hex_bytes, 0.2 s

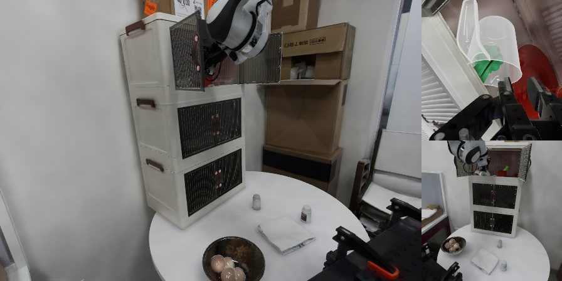R -48 -18 843, -61 57 55, -3 -71 70, 24. Camera 612, -2 29 96, 100 5 0

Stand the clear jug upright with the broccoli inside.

80480785F80C7FD805B8C
